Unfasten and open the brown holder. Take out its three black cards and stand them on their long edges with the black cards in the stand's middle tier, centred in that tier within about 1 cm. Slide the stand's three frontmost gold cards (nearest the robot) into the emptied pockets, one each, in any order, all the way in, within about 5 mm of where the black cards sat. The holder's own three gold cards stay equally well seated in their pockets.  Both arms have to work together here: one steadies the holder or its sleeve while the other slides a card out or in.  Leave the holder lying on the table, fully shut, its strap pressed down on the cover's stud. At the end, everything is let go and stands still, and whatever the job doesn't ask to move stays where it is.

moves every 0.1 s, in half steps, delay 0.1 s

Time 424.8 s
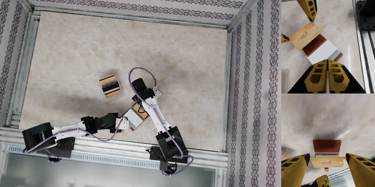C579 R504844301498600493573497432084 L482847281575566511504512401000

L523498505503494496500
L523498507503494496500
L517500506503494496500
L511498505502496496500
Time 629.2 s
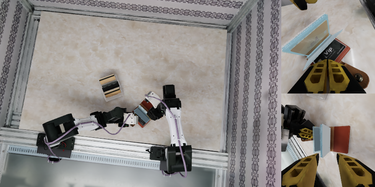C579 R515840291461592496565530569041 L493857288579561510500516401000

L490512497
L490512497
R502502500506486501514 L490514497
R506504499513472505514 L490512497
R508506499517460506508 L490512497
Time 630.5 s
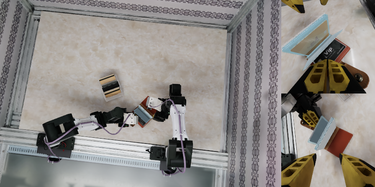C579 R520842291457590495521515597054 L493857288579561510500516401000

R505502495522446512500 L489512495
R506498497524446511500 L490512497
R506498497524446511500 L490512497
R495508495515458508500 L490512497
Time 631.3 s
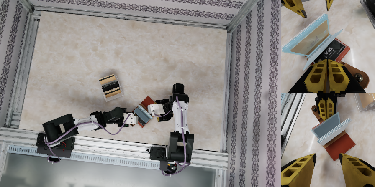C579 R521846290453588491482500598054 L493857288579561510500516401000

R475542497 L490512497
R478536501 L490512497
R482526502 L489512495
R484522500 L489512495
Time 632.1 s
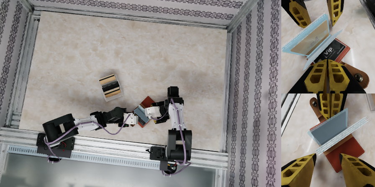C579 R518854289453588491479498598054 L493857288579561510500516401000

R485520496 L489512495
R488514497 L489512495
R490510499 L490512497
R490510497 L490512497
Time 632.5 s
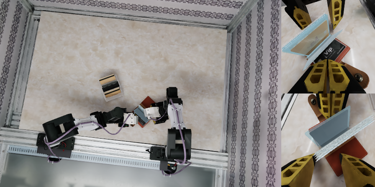C579 R517856288453588492479498598054 L493857288579561510500516401000

R489510495 L490512497
R491508495 L490512497
R496504498 L490512497
L490512497
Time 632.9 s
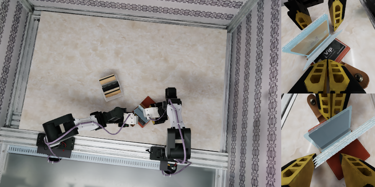C579 R516857288453588491480499598054 L493857288579561510500516401000

L489512495
L489512495
L490512497
L490512497
R498504496 L490512497
R495506493 L490512497
R493506491 L489512495
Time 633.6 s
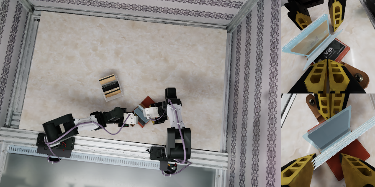C579 R515857288452588491480499598054 L493857288579561509500516401000

R493502493 L489512495
R494498497 L490512497
R494496499 L490512497
R494494501 L490512497
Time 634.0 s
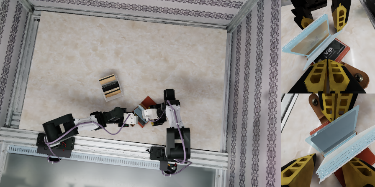C579 R514858286453587489480501598054 L493857288579561509500516401000

R494494499 L489514495
R492492497 L490512497
R492492497 L490514497
R494490499 L490514497499500506500
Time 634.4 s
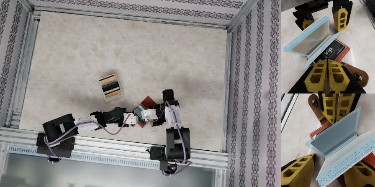C579 R513859285452587490480501598054 L493857288579561509500516401000

R498490500 L490512497
R498490500 L490512497
R498490500 L489514495499500506500
R498490500 L489514495
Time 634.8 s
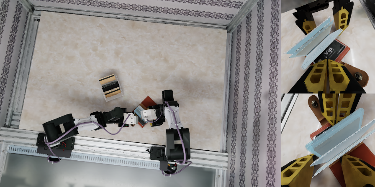C579 R513859285452587490481501598054 L493857288579561509500516401000

R500492500 L490514497499500506500
R500494502 L490514497
L490514497
L490514497
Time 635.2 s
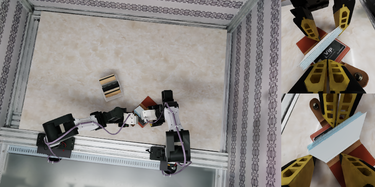C579 R512858285452588491480499598054 L493857288579561509500516401000

L490512497
R510494499496516498529 L490512497
R516488498492532497529 L489514495
R524486497487544495515 L489514495
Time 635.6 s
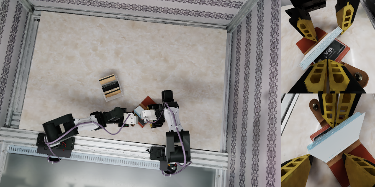C579 R513857285452588492482499598076 L493857288579561509500516401000

R528486497485552494500 L490514497
R525492491481554492500 L490512497
R520496481479554492500 L490514497
R517500478477556491500 L490514497
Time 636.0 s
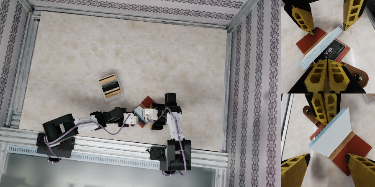C579 R514854284452588500505503600083 L493857288579561509500516401000

R519502478478556488500 L489514495
R522504479478558488500 L489512495
R522504483480556488500 L490512497
R521506489482542488500 L490512497
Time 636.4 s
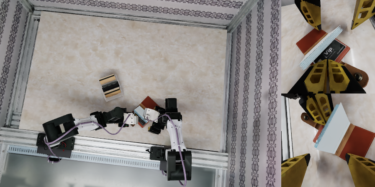C579 R515853280454589504531512594083 L493857288579561509500516401000

R513508492482542488500 L490514497
R509510491482546486500 L489512495
R503510490482550486500 L490512497
R502508496484552486500 L490514497
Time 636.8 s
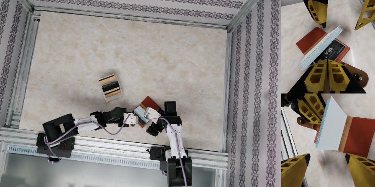C579 R514853278457590505549519585083 L493857288579561509500516401000

R505508505488544487500 L490514497
R509510511495532489500 L489512495
R514508516499520490500 L489512495
R514508518503512490500 L490512497
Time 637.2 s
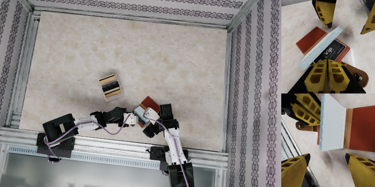C579 R513853275460591505564524573083 L493857288579561509500516401000

R512506519505508491500 L490514497
R512506519507504491500 L490514497
R510504517507502493500 L490512497
R506504513505500495500 L490512497
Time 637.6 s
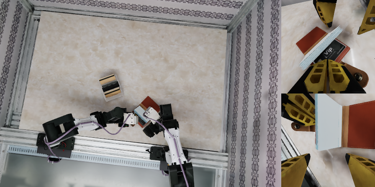C579 R514853276462592506567523570083 L493857288579561509500516401000

R503502508 L490512497
R500502504 L490512497
L489512495
L489512495
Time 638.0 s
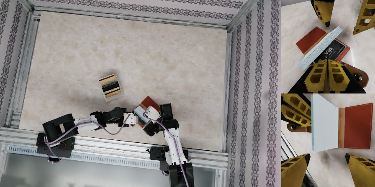C579 R514853277464593508568520571083 L493857288579561509500516401000

L490512497
L490514497
L490512497
L489512495
R494500503 L490512497
R491500507 L490514497
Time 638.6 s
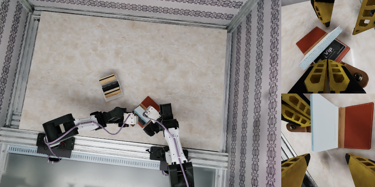C579 R514854277464593508568520571083 L493857288579561509500516401000

R487500512 L490512497
R486496516 L490512497
R487494522 L490512497
R487490526 L489512495
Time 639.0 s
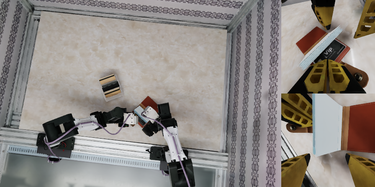C579 R513855277464593505566522572083 L493857288579561509500516401000

R485490530504504500500 L489512495
R486486532506504499500 L490514497
R484484536508504501500 L490512497
R486484538508506501500 L490512497
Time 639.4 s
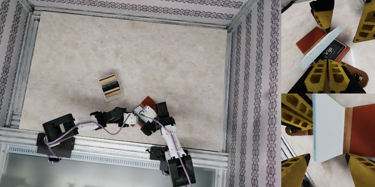C579 R511856278464593504566522572083 L493857288579561509500516401000

R486484538508504501500 L490512497
R486484538508504501500 L490512497
R485484540508504501500 L489512495
R487484540506504501500 L489512495
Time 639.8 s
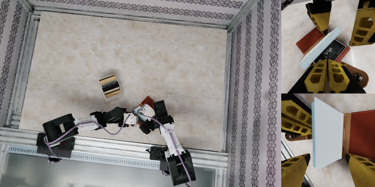C579 R509856280465593504567522571083 L493857288579561509500516401000

R487484540506504501500 L490512497
R488486538508504501500 L490512497
R494486535508502501500 L490512497
R500486536508502501500 L489512495
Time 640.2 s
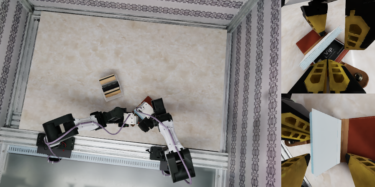C579 R507856282465593504567522571083 L493857288579561509500516401000

R505486540506502501500 L490512497
R505486538508502501500 L490512497
R507486537508502501500 L490512497
R508486535508500501500 L490514497
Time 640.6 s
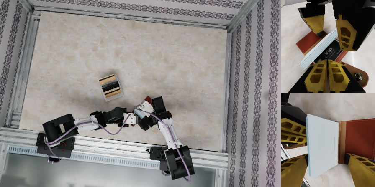C579 R508856284465594504568522570083 L493857288579561509500516401000

R511486539508500501500 L490514497
R508486535508500501500 L490514497
R504486530508498501500 L489514495
R503486526508498501500 L489514495499500506500
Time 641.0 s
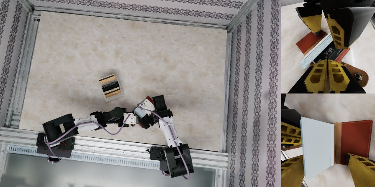C579 R509856286465594504568522570083 L493857288579561509500516401000

R503486526508500501500 L490514497
R503486524506500501500 L490514497
R503486524506500501500 L490514497499500506500
R503486522506500501500 L490514497
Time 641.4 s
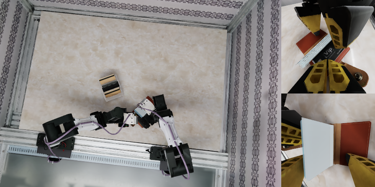C579 R509856288465593505568521571084 L493857288579561509500516401000

R501492510 L490512497
L490514497499500506500
L490514497
L490512497
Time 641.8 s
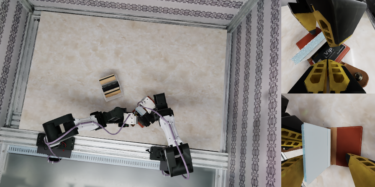C579 R509854290465593507567520571084 L493857288579561509500516401000

R498500498500500502495 L489512495
R498502498500500502495 L489514495
R498504498500500502494 L490514497
R498506498500500500494 L490514497
R498506498500500500494 L490514497
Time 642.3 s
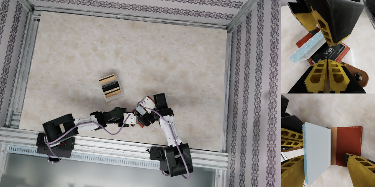C579 R509854290465593507567520571077 L493857288579561509500516401000

R498508498500500500494 L490512497
R500508496500500500494 L490514497
R500508496498500500494 L490512497
R499510494498500500494 L490514497
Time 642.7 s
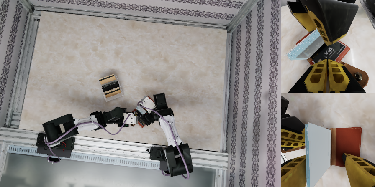C579 R509854290464593508567519571068 L493857288579561509500516401000

R499508494498500500494 L489512495
R499508494498500500494 L489512495
R499508492498500500494 L490514497
R501508492496500500494 L490514497
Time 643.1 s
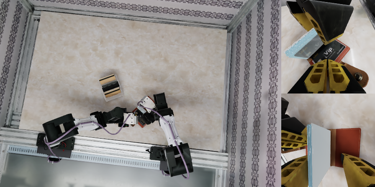C579 R509855291464593509567519571059 L493857288579561509500516401000

R501506492496500500494 L490514497
R499504494498500500494 L489514495
R500502496498500500494 L490512497
R500500496498500500494 L490512497
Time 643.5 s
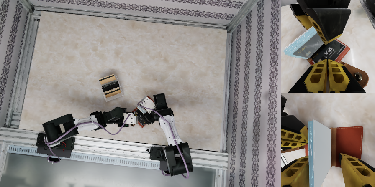C579 R509856290465593508567520571051 L493857288579561509500516401000

R500498500500500500494 L490512497
R498498498500500500494 L490514497
R498498498500500500494 L490512497
R500498500500500500494 L490512497
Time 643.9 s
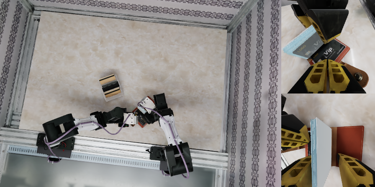C579 R509856290464593508567520571042 L493857288579561509500516401000

R502498500500502500494 L490514497
R502498500500502500494 L489514495
R500498500500500500494 L489512495
R502500502500500500494 L490512497
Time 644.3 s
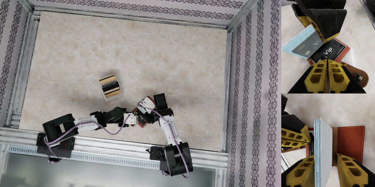C579 R509856289464593507567521571034 L493857288579561509500516401000

R502500502502500498494 L490514497
R502500504 L490514497
R502500504 L490514497
R505500505 L489514495
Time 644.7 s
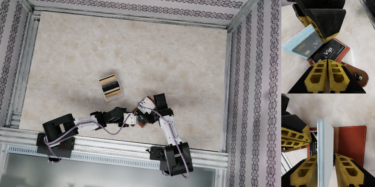C579 R508855289463593506567522571028 L493857288579561509500516401000

R505500505 L490514497
R505500505 L488514497499500506500
R502498504498502502500 L490514497
R500498502497502504500 L489514495
R498498498493500507500 L489514495
R498498498489500509500 L489514495499500506500
R496498497487500512500 L490514497
R494496497485500512500 L490514497
R494494497488500514500 L488514497499500506500
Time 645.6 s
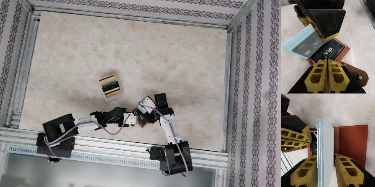C579 R508856289461592504567526570028 L493857288579561509500516401000

R492494497488498514500 L490514497
R492492497486498516500 L489514495499500506500
R489492495484498516500 L489514495499500506500
R489492495484498516500 L488514497499500506500
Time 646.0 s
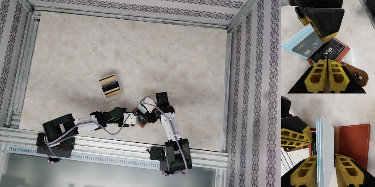C579 R508856289457590501566531569028 L493857288579561509500516401000

R489492495484498518500 L488514497499500506500
R489490495484498518500 L487514495499500506500
R489490495484498518500 L489514495499500506500
R489490495486498516500 L489514495499500506500
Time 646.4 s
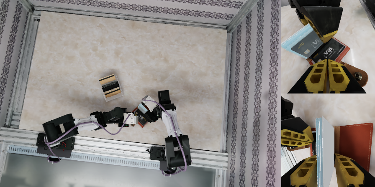C579 R508856289453588496565537567027 L493857288579561509500516401000

R489490495490500513500 L488514497499500506500
R489492495491500511500 L488514497499500506500
R489492495491500511500 L488514497499500506500
R489492495491500511500 L489514495499500506500
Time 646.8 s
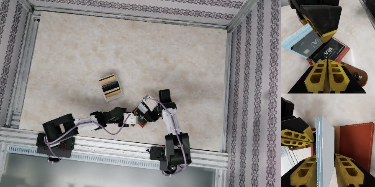C579 R508856289452587494564539566027 L493857288579561509500516401000

R489492495493500511500 L489514495499500506500
R489492495495498509500 L487514495499500506500
R489492495497498506500 L488514497499500506500
R491492495497498506500 L488514497499500506500
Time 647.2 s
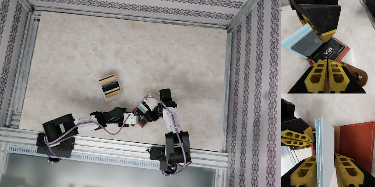C579 R508855289450586492563542565027 L493857288579561509500516401000

R491492495499498506500 L487514495499500506500
R491494495 L489514495499500506500
R491496495 L489514495499500506500
R494496497 L490514497
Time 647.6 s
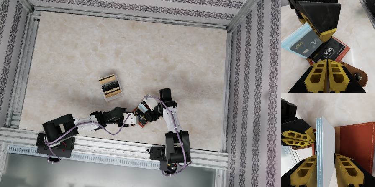C579 R508855289449586492563543565027 L493857288579561509500516401000

R496498498 L488514497
R500500500500500500500 L488514497
L490514497
L489514495499500506500
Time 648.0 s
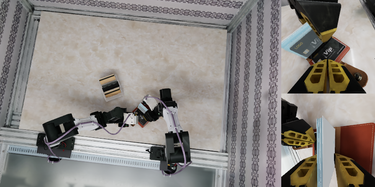C579 R508855289449586492563543565027 L493857288579561509500516401000

L489512495
L490514497
R500500500496500502500 L490514497
R500498500495500507500 L490514497
R500498500491500509500 L490512497
R498496500491500509500 L490514497
R498496500489500511500 L490514497
R498496500489502511500 L490514497
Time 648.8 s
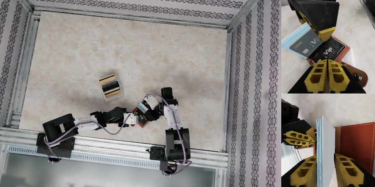C579 R508855289446583488561548563027 L493857288579561509500516401000

R498496500489502511500 L490514497
R498494500489502511500 L489514495
R498494500489500511500 L490514497
R498494500489500511500 L488514497
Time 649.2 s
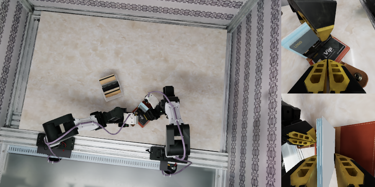C579 R509855290442580484558554560027 L493857288579561509500516401000

R498494500489502511500 L490514497
R498494500489502511500 L489514495499500506500
R498492500489502511500 L489514495
R498492500488502514500 L490514497
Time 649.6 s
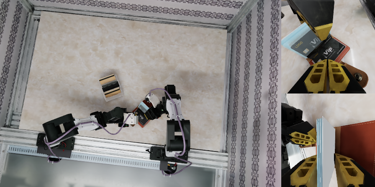C579 R509855290438576480556560558027 L493857288579561509500516401000

R498492500491502511500 L490514497
R498492500493502507500 L490514497
R496494498497502504500 L489514495
R496494498 L489514495
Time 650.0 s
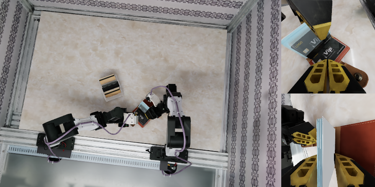C579 R509855290436574478554563556027 L493857288579561509500516401000

R496494498 L488514497499500506500
R496494498 L488514497499500506500
R496494498 L490514497
R496494498 L489514495
R496494498 L489514495
R498494498 L489514495
R498494498 L490514497
R498494498 L490512497
R498494498 L488514497
R498496498 L489514495
R496498498502502500500 L489514495
R496500498503500496500 L489514495
R496500497507500493500 L490514497
R498502498511502491500 L488514497
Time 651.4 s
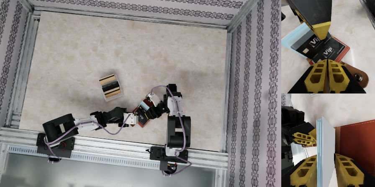C579 R509854290435573478554564555028 L493857288579561509500516401000

R495502495511502491500 L490514497
R493500493511500493500 L489514495
R493502493509498493500 L489514495499500506500
R495504493507498493500 L490514497499500506500
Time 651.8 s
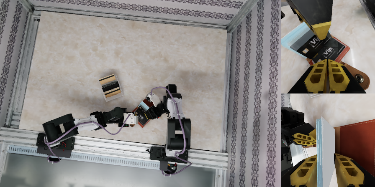C579 R509854290436574480556563555028 L493857288579561509500516401000

R495504493507498495500 L488514497499500506500
R495504493507496495500 L488514497499500506500
R495504493507496495500 L489514495499500506500
R495504493505496495500 L489514495499500506500
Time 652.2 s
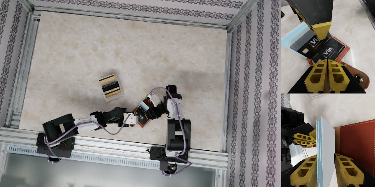C579 R509854290436575481556562555028 L493857288579561509500516401000

R495506495 L489514495499500506500
R495506495 L488514497499500506500
R495506495 L488514497499500506500
R498508496 L488514497499500506500
R500508498500496498500 L489514495499500506500
R502510500498496500500 L489514495499500506500
R502512502 L489514495499500506500
R502512502 L488514497499500506500
R502512502 L488514497499500506500
R502512502 L488514497499500506500
R502512502 L489514495499500506500
R502510502 L489514495499500506500
R502510502 L489514495499500506500
R502510502 L488514497499500506500
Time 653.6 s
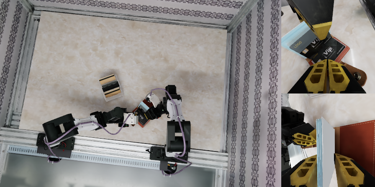C579 R509854290437576482557560556028 L493857288579561509500516401000

R502510502 L488514497499500506500
R502508500 L487514495499500506500
R502508500 L489514495499500506500
R502506500 L489514495
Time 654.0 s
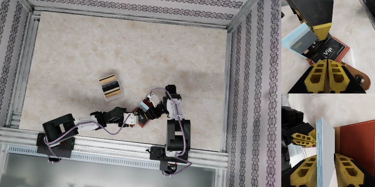C579 R509854290437575481556561556028 L493857288579561509500516401000

R502506500 L490514497
R502506500 L490514497
R502504500 L490514497
R502504500 L490514497
R502504500 L490514497
R504506502498500500495 L490514497
R507506505498500500495 L490514497
R509508507498500500495 L490514497
